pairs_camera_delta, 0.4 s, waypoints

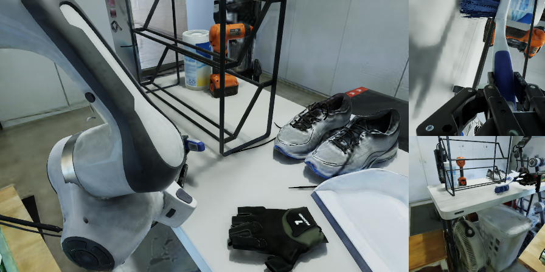R -47 20 638, 28 -36 89, -17 -93 -33, 27. Camera 437, -3 -85 -53

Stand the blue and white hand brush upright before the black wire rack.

position x=+7 y=+0 z=-4 rotation rx=+0.7 ry=+1.4 rz=-0.5 grip=-26
